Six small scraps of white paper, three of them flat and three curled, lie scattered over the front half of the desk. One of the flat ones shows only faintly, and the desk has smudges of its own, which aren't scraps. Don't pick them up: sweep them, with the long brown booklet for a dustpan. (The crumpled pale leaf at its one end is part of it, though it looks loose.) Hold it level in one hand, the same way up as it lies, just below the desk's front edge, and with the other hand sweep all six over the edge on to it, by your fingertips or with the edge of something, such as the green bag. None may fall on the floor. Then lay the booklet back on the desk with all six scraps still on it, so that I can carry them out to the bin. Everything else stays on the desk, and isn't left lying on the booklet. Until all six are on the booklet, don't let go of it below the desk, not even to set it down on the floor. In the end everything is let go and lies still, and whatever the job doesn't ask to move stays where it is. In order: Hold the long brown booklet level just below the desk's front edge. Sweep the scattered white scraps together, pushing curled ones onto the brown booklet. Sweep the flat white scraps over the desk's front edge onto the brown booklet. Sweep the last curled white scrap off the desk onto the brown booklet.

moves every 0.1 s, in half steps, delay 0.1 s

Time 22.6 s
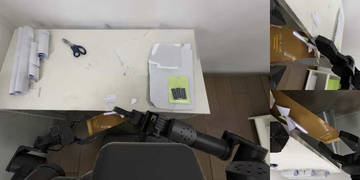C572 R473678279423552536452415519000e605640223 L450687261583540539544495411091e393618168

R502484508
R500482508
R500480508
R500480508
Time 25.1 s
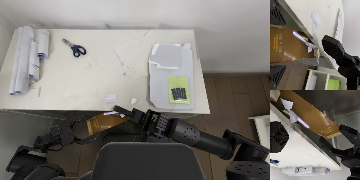C572 R473672279423552537452414519000e606639224 L450687261583540539544495411091e393618168

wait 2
R495500512500496500500 L504500500500498498490
R491500522500492500500 L506502502500496498490
R488500533502490500500 L506502502500494498490
R488500531502490500500 L506500502500494500490
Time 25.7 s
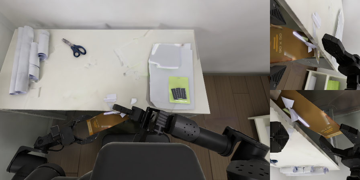C572 R472672282421551533451414517000e605639228 L451687261582539541547495412091e393618167

R490502534502490498500 L508500500500494500490
R488502531500490500500 L508502500
R488500531500492500500 L508504500500496500490
R490500532500492500500 L508502500500494500490
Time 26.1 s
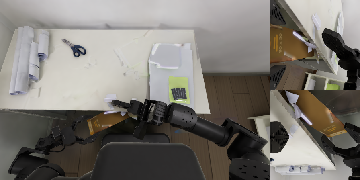C572 R470672288419551527450414513000e602638235 L451687262581540544550495413091e395618166

R488500529500490500500 L510500501
R488500533502490500500 L510502499500496498490
R488500531502490500500 L508502500500494498490
R488502529500490500500 L508502502
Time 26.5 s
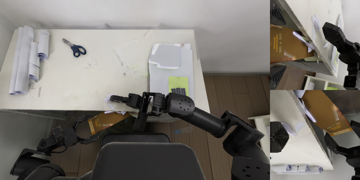C572 R467672293417551522450414509000e599637242 L453687262579539547553495415091e396618165

R489502527500490498500 L508502500500496500490
R491502526500492498500 L508502500502496500490
R493500518 L508500498
R493502516498494500500 L504500498
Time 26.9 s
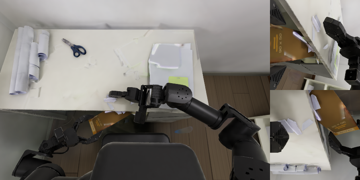C572 R466672298416552518448415506000e596635248 L454687263578539549555496416091e397619164

R491502514498492500500
R493502520500494500500
R491500514
R493502512500496500500
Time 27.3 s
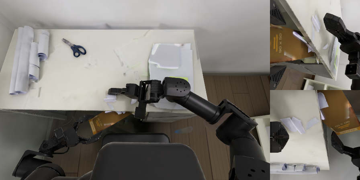C572 R464672301415552514448414504000e593634252 L454687263578538549555496416091e398619164

R493502510500494500500
R493502512
R493502510500496500500
R494502506
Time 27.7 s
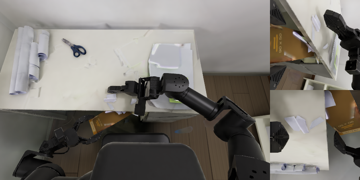C572 R463672303415551511448414502000e591633255 L454687263578538549555496416091e398619163

R496502508498496500500
R496500504
R498502506
R496502504500496500500
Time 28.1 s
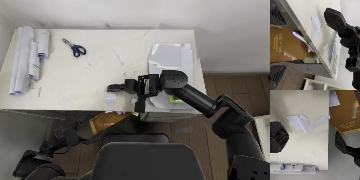C572 R463672305415551510448414502000e590632257 L454687263578538549555496416091e398619163

R496502504
R496500506
hold
R496502500498498500500
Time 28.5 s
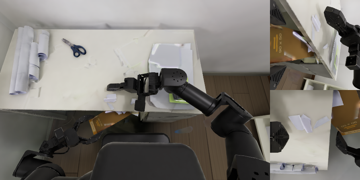C572 R462672306415552509448414500000e588632259 L454687263578538549555496416091e398619163

R496502502
R496500504500496500500
R498500502
R498502504
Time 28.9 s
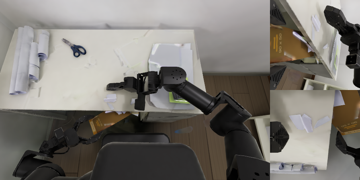C572 R462672307415551507448414500000e587631260 L454687263578538549555496416091e398619163

R496502502
R496502502
R498502502500498500500
hold
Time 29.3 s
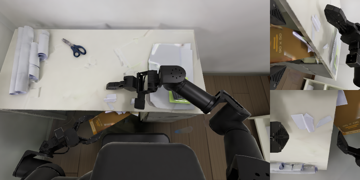C572 R462672308414551507448414499000e587631260 L454687263578538549555496416091e398619163

hold
R498502498
R498502498
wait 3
R500512498
R500524498
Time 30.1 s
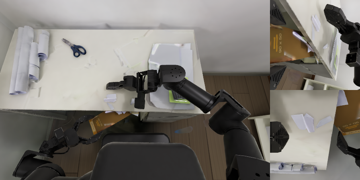C572 R461673308414551506449414499000e586631261 L454687263578538549555496416091e398619163

R500532498
R498534496
R498524496
R499512484
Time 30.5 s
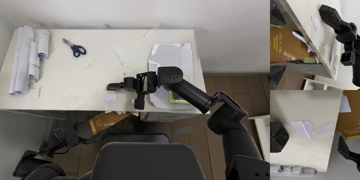C572 R461678308414551506449414499000e585632260 L454687263578538549555496416091e398619163

R499508472
R502508464
R502508464
R502508466498502498500
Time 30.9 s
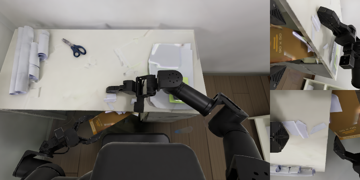C572 R461678303414551507449414499000e587633258 L454687263578538549555496416091e398619163

R502508466
R503508472
R503508474
R502508470
